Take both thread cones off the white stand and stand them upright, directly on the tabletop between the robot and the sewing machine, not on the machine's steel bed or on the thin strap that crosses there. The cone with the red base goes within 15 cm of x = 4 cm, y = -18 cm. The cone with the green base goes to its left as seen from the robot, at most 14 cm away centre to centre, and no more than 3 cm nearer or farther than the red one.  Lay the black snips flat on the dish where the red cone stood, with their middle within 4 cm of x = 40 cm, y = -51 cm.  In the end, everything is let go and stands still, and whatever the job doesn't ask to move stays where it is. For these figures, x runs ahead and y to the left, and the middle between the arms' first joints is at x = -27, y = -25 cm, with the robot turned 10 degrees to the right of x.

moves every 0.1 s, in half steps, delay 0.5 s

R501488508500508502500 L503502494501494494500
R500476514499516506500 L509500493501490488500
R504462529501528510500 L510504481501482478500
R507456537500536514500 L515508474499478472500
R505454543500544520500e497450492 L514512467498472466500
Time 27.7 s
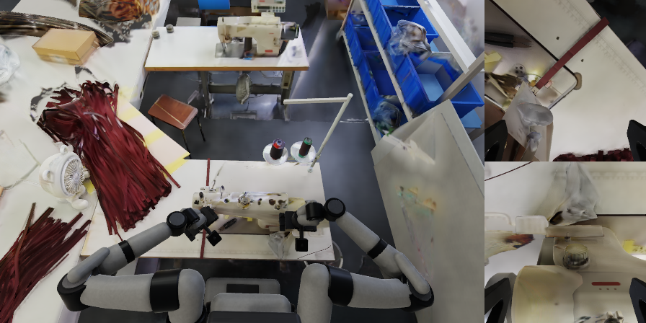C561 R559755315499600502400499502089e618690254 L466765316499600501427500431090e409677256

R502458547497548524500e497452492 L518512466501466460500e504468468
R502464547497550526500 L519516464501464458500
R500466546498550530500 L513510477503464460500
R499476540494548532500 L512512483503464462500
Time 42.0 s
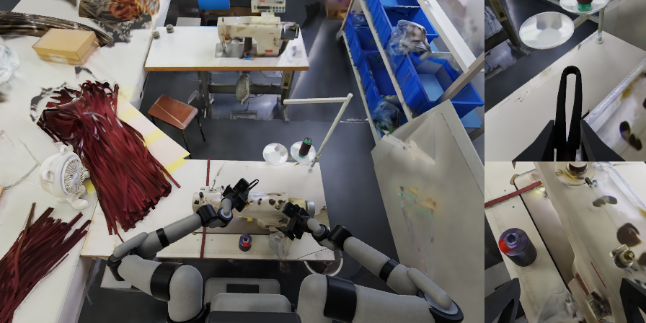C561 R551748326438569538552500585075e615668243 L517745359554544572575514435019e428718274

R543488624502554502500 L539512590498500500490e573480543
R541492624502554502500 L537514591e573476541
R539494624502556502500 L539516590498504498490
R537494622502556502500 L537516589496506500490
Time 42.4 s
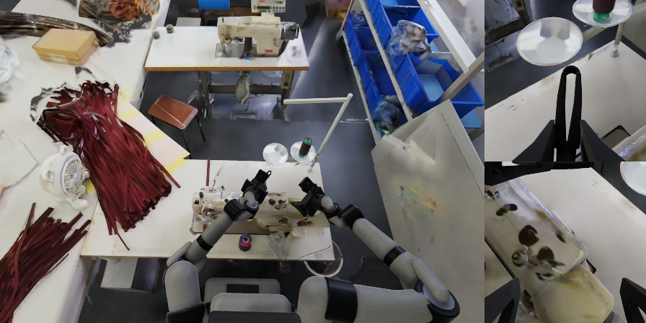C561 R566742350453570553574498567075e614671250 L533753370544549576584507447019e457745276

R529498606500546504500e447538586 L531518591498504500490
R521500589500540504500e440524579 L536520587500504498490e574426552
R514492566500530500500 L533524562
R504490551500520500500 L529518540
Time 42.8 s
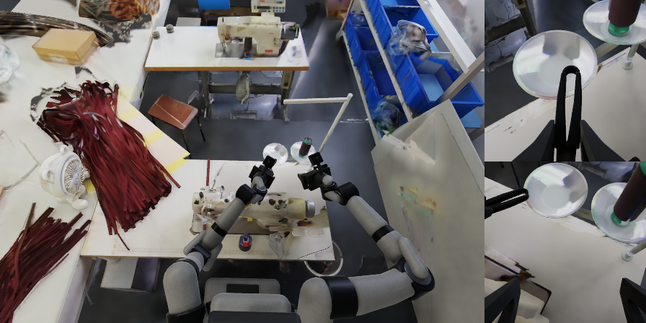C561 R577739376478568570595497533075e610680266 L541759388544551574583506445019e471739286

R501490526500510500500 L523512527
R499490508 L518510520
Re492476503 L514504514
R504498499e490474503 L519500506
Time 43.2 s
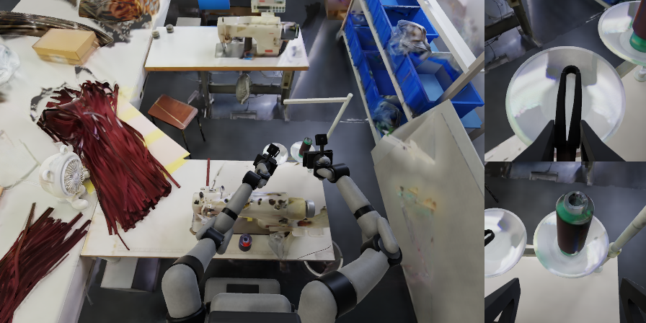C561 R584740395498567574600499503075e601686280 L545767405545553572582506444019e483726295

R508490503 L518496504
R502488502 L514502500
L506502499
R500504496
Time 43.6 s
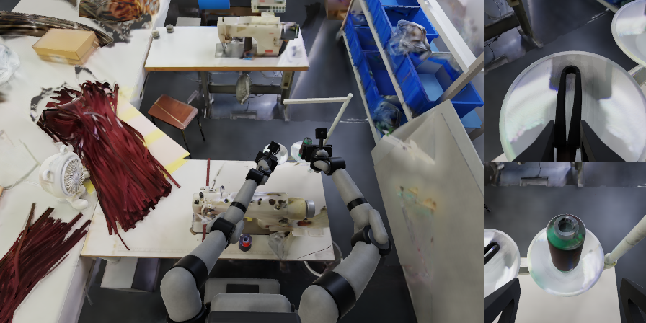C561 R584739398501567574600499499075e597685284 L546771409545553572583506444018e492716299

R500502498 L498496504
L494500503
L496498503
L496500501
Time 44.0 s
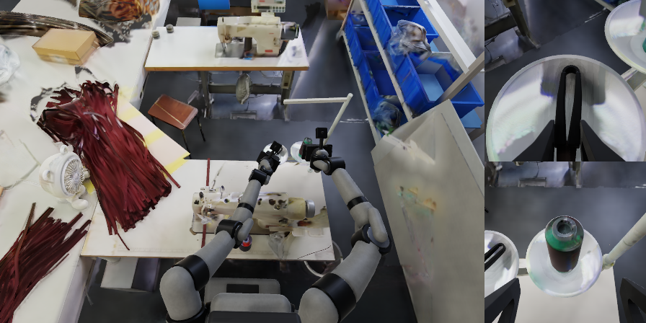C561 R585738399502566575600499498075e596683285 L549771410546553571582506443018e497715298

hold
hold
hold
hold
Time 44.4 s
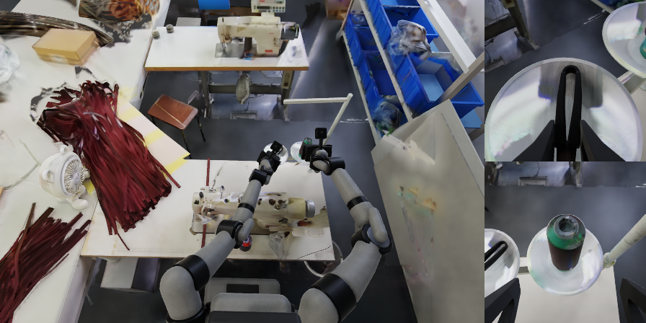C561 R584738399502567574600499498075e596683285 L550771410547552571582505443018e498715298

hold
R498508514500506500491 L500500500500502500527
R497518526500512500491 L500500500500502500527
R492536551500518500495 L499494496500502500520
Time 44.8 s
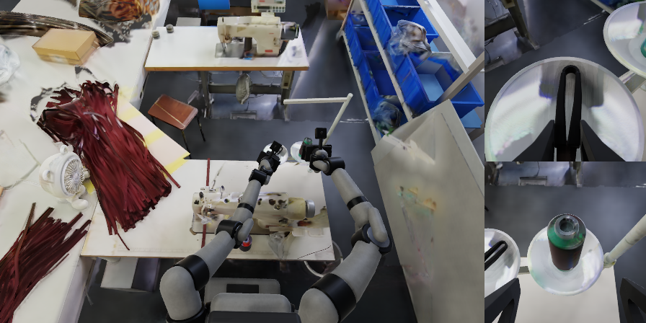C561 R584738399502567574600499498075e596683285 L549771410547552572582505443018e497715298

R485546571498522500500 L497488492
R480542564500514500500 L472480482e492366533
R467546542 L455480474497496506500e521324529
R481540526 L440454462503492508500e537304511
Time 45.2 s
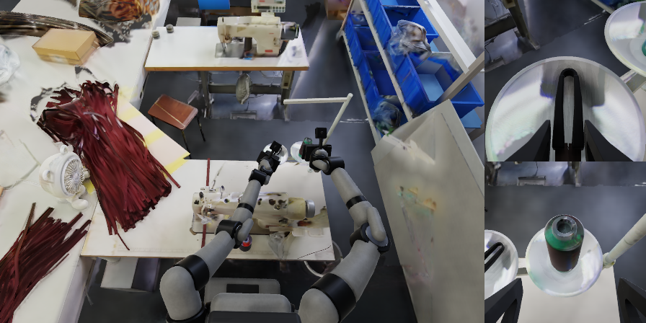C561 R585740401505567574600499494065e591684288 L549771410546552572582505443041e496714299

R485526508e447496520 L478440469505498505500e524368501
R486520496e475494507 L528462471504508502500e517440494
R488510497 L526484489
L505506493
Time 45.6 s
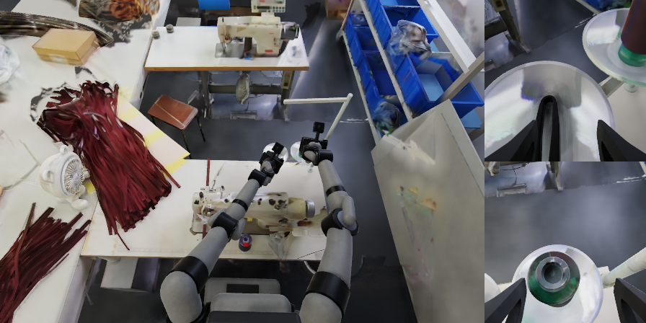C561 R586746414514566574599499483065e574687298 L548771405548553570581503442044e493703302

L499508494
L499508494
L499508496
L498506498
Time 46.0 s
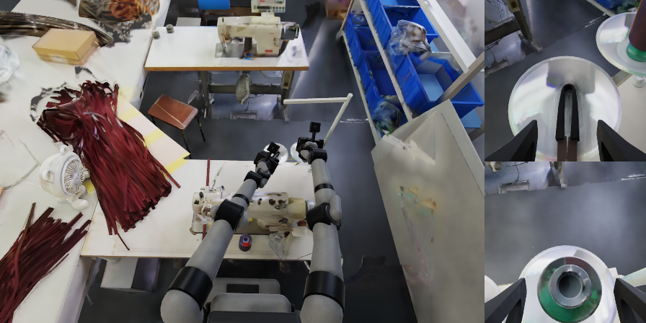C561 R584750414513567573599498483065e566687302 L545761402546551573582506443044e497685303

L498504498
hold
hold
hold
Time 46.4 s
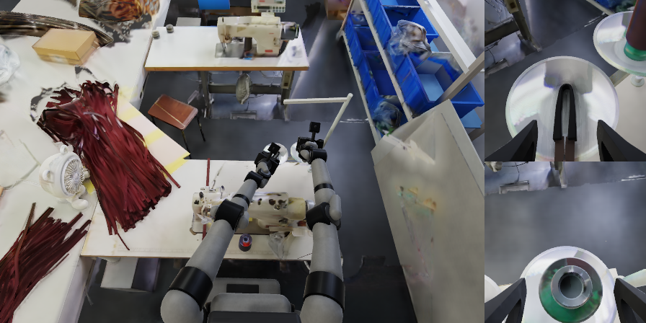C561 R584750414513567573599498484065e566686302 L545762402546551572582507443044e497685303

hold
L502500502e500502500
L501500506498498500500e500508500
L500502514e498518502
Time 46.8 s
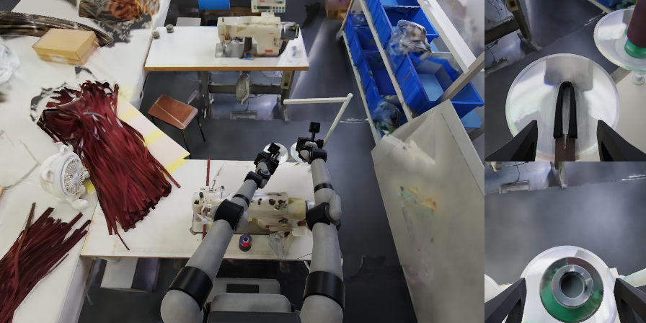C561 R584750414513567573599498484065e566686302 L545762402546552572582507443044e497685303

L499500524500496502500e496528503
L499502528498494502500e494536503
L499504528498494502500e494544501
L497502528498494502500e494548499
L497504524498492502500e492554497
L500502520496492501500e493558495
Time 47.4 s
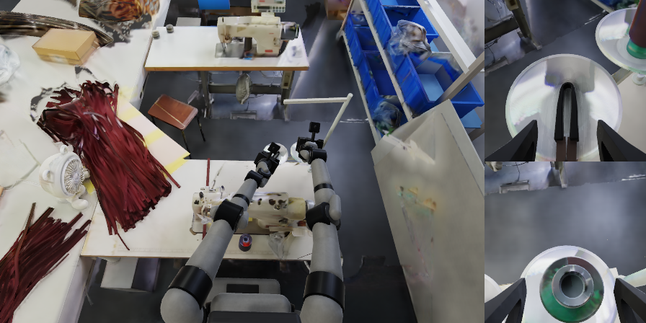C561 R584750414513567573599498484065e566686302 L545762404546552572582506444044e496688303

L502500512494492499500e493560491
L503496504496494500500e493560489
L508492497496494500500e494562485
L503492490494492497500e496562481
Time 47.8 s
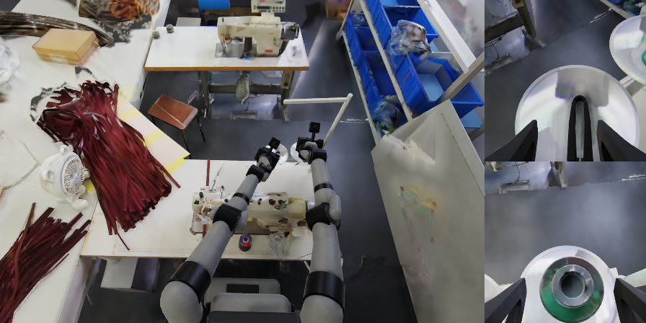C561 R584750414513567573599498484065e566686302 L545762410542554573584507447044e495697303

L502494482494494497500e495560479
L507490475495496495500e497556477
L501488472493494495500e499554476
L502488468493496495500e501548476
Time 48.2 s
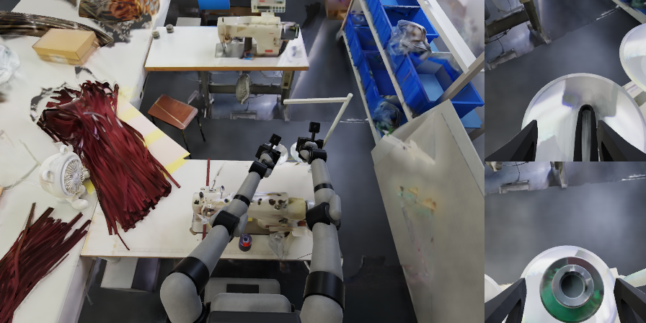C561 R584750414513567573599498484065e566686302 L546761412539556573586506450044e493709301

L504486468495496495500e501542476
L501486472e501536478
L499492474496498498500e498530482
L499494478e498522486
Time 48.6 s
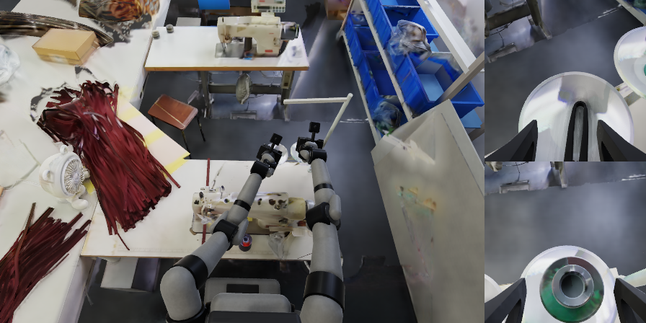C561 R584750414513567573599498484065e566686302 L546758408537559572588502453044e493720297

L498494488e499514490
L501496494e500508496
L502498496
L504496497
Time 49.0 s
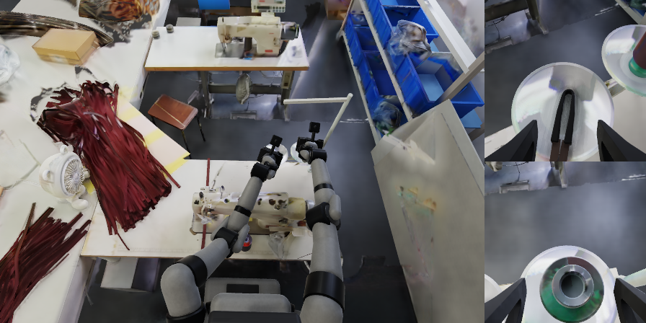C561 R584750414513567573599498484065e566686302 L546756402537560571589498455044e493727293

L504494497
L504494499
L504496499
hold
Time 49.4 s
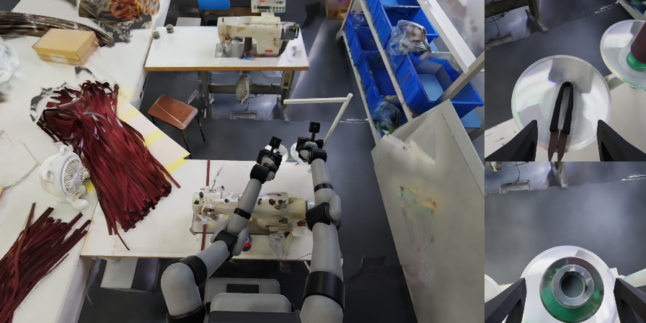C561 R584750414513567573599498484065e566686302 L545756401537561571589498455044e493729292

hold
hold
Re527518493
Re548538488
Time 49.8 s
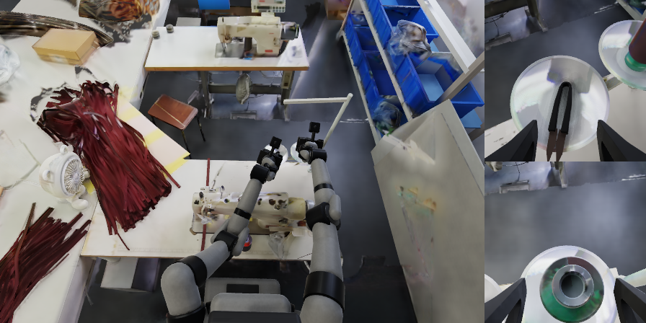C561 R584750414513567573599498484065e567688301 L546755400537560571589498455044e493729292

R511506495e552554486
R521512491e544564485
R517512490e534576486
R515504494e518584486
R519496494e507574489
R515494496
R523492495
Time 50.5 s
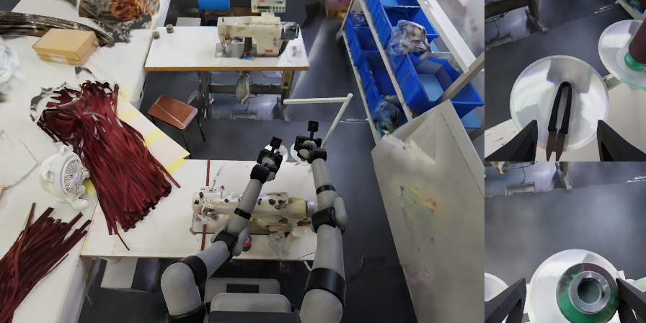C561 R582750415511567573599500485065e572694300 L546755400537560571589498455044e493729292

R533488496502506498500
R525492497
R518496498
R508496499
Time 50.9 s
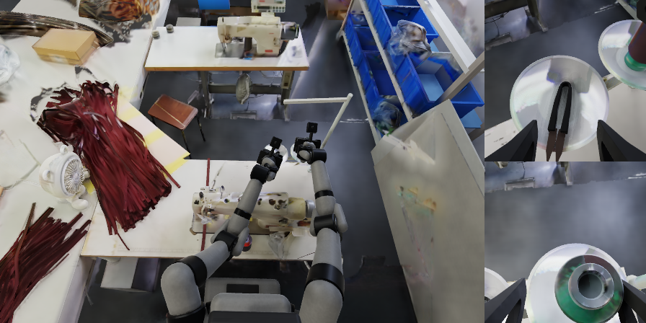C561 R580752415510568573599500487065e574703299 L546755400537560571589498455044e493729292

R504494500
R504496500
hold
hold
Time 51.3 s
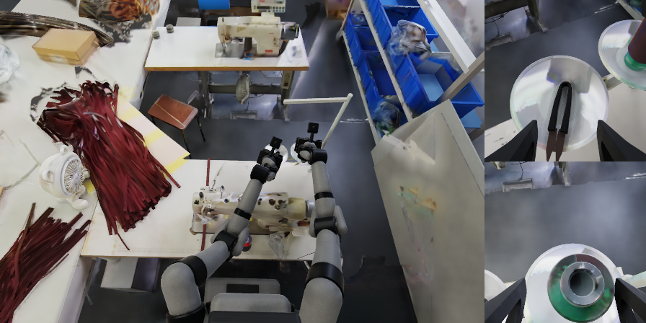C561 R584751414512568573599499484065e575705298 L546755400537560571589498455044e493729292

hold
hold
R500500500500500500465 L492498483502502498500
R500500500500500500465 L484496466504504499500
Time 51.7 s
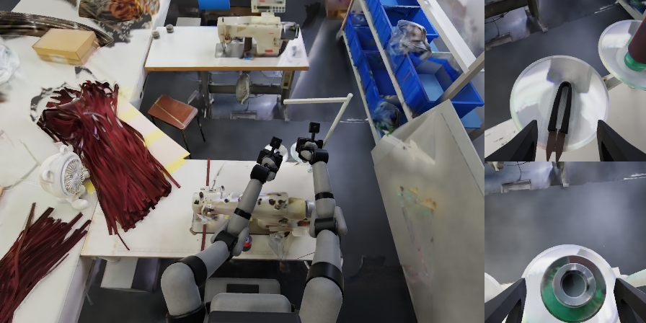C561 R584750414512567573599499484065e575706298 L546755400537560571589498455044e493729291

R500486500500500500479 L469504440506506499500
R500472498500500500489 L458514420508508501500
R496442498500500500489 L448514397510512501500
R501420494502498500489e508498499 L440510384512516499500
R465412473504476499490e533528478 L434504379512520499500
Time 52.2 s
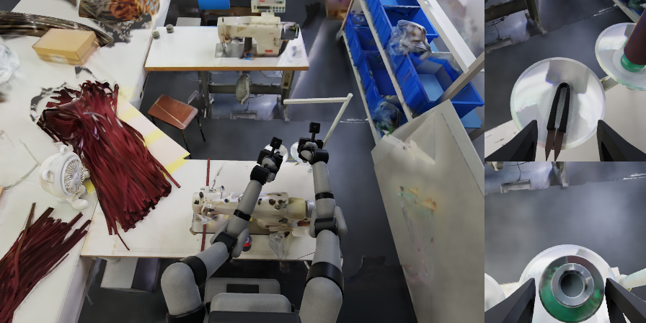C561 R584750414512567573599499484042e575706298 L545752397538558572589499454044e490734288

R430426451504454499490 L432504381510524501500
R410476432498442502490 L421494393506532503500
R418500427496442500490 L411484406504538500500
R420500428496442498490 L384486431504528502500
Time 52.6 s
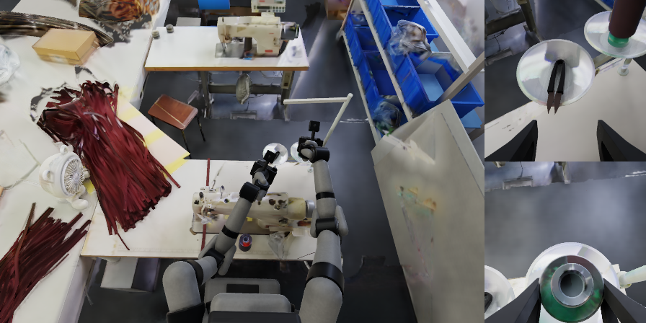C561 R582743413510569572599500486042e578707297 L536750378545550574585503447044e475747275

R412486429498440500490e553482466 L385494437500522502500
R408474426500440500490e546472469 L365504449499512508500e251236479
R409478422502442498490 L338496458501506508500e294168474
R408480416502444498490 L318494455499502506500e358118474
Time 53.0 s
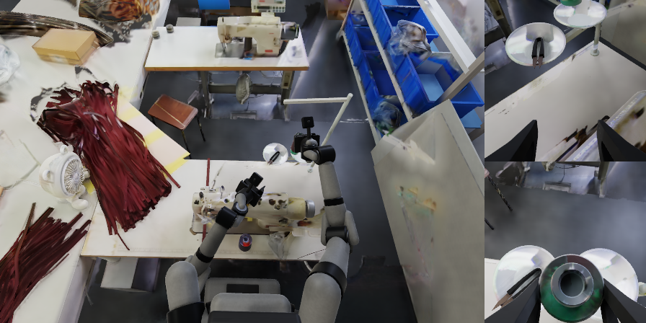C561 R566731402484567572597500522042e587710290 L520747356560545566572506430044e449750261

R408470412502446498490 L300494453499498506500e432100483
R411466406502454498490 L284490455499496506500e492124487
R413466403502458500490 L268488453499494508500e534174488
R412474396500460502490 L271488459501494510500e552250484
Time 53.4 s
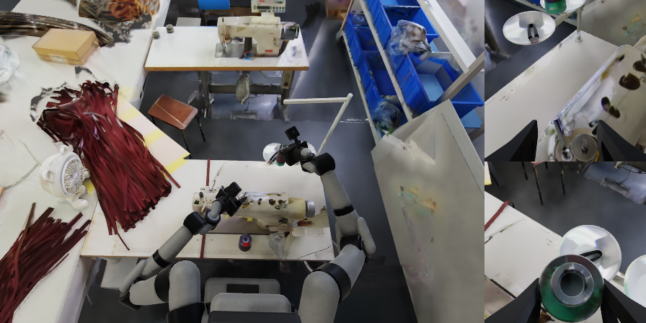C561 R546729386454568557579501562042e597707284 L504747346569544558562505422044e417725255

R415480393500460500490 L294478468505494511500e551334480
R419490389500458500490 L369482484504498513500
R422496385500456502490 L445486491
R432514383500454502490 L474492495
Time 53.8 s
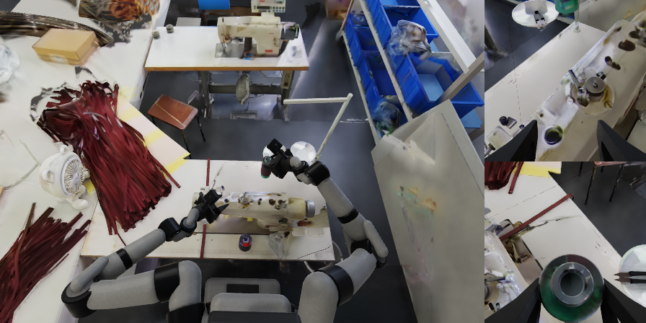C561 R527724367438568540554500584042e602702280 L483748337572543555560502420044e406684252

R438524383502452500490e512478485 L482496502
R443548390500460500490e505488489 L497492506
R446558399500468500490 L497492506
R444578418502482500490 L497492506
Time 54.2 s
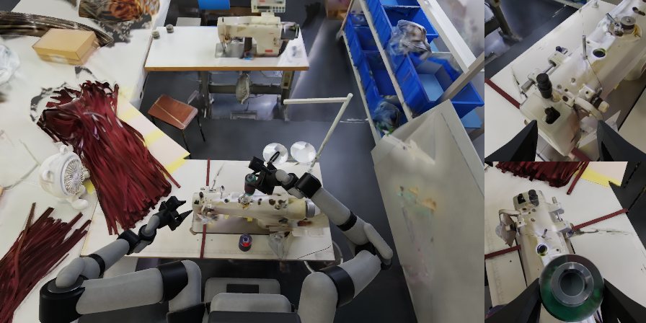C561 R510722344429568519527501596042e604699278 L455746332569546557561505421044e411659249

R442598432 L498494504e495506489
R442610450500508504490e471554506 L498496502e495508489
R444612465500516504490e467556506
R458620485500518500490 L502504498
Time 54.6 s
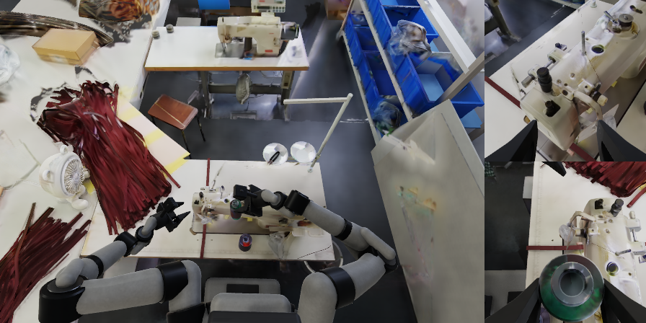C561 R498731322427568499499500600042e604700276 L453746332568546557562506422044e412658249

R461622487502514502490 L502504498
R470616482498510504490
R479604487498506504490
R486582496e481530494
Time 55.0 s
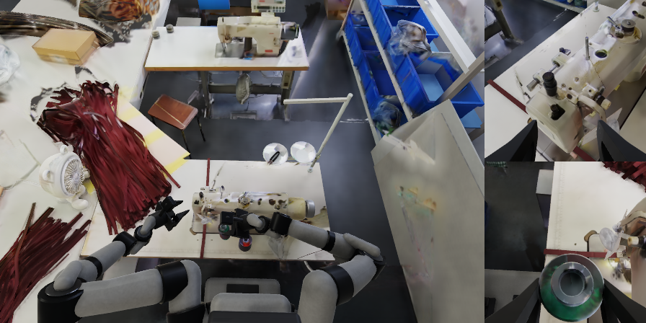C561 R487754309427568500501501600042e600711275 L452745333568545558562507422044e411659248

R490570497e482522496
R494552499
R494540497
R493528495
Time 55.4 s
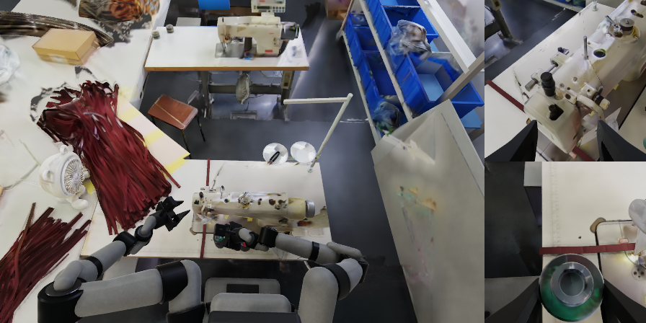C561 R482778307427568506508501600042e595723273 L452745333568545558562507422044e411659248

R493520495 Le495508489
R495512495 Le495508489
R495508495 L501494504
R495504495 L501494504
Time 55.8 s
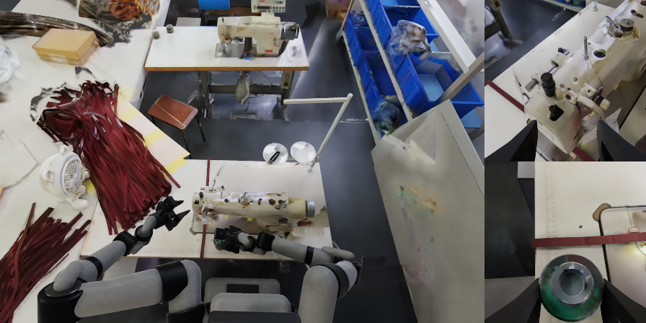C561 R482790308427568507509500600042e592728272 L452745333568545558562507422044e411659247

R495502493
R495500493
R495500493
R495500493
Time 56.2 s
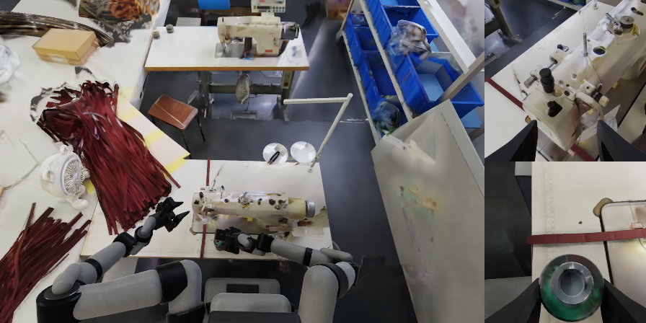C561 R482793308427568507510500600042e591729271 L452745333568545558562507422044e411660246

R495500495
R497500496
hold
hold
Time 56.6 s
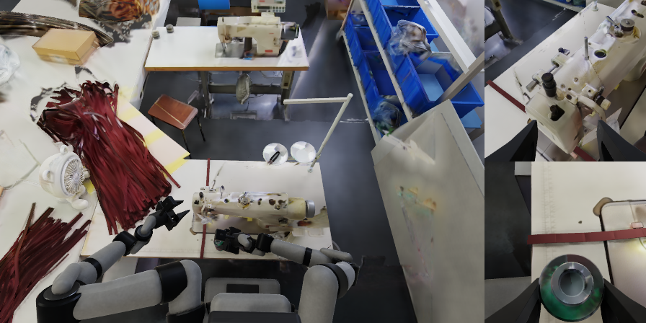C561 R482793308427568507510500600042e591729271 L452745333568545558562507422044e411660246

hold
hold
R500500500500502500528
R500500500500502498528
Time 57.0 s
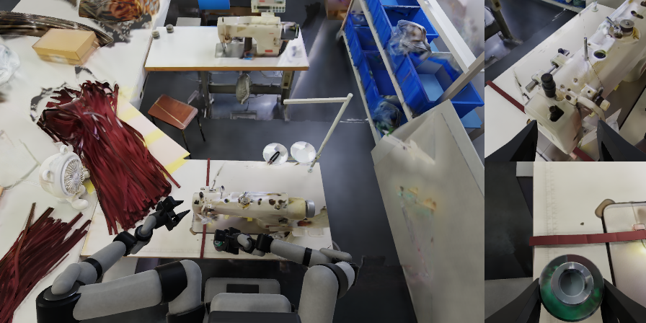C561 R481793307426567507509500600042e591729271 L452745333568545558562507422044e411660246

R508490499500502498520
R516480500
R534456502
R548442504
R563416514504510500500
